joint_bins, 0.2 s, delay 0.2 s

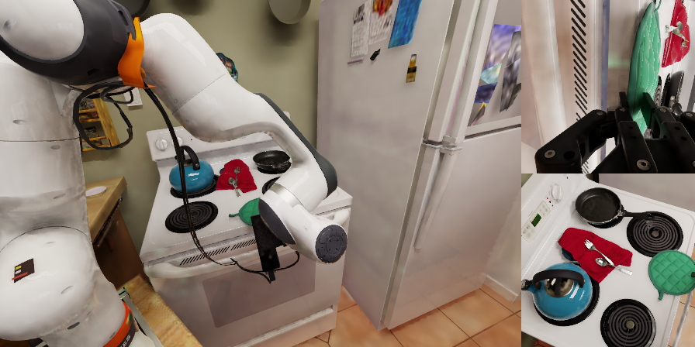R joints -9 13 -25 -139 79 109 -61, 482 -80 17, 48 74 -47, 26 40 88, 20. Camera 39 -435 462, 67 60 -43, 64 -77 -9

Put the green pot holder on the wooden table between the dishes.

128 128 128 128 128 128 128 2
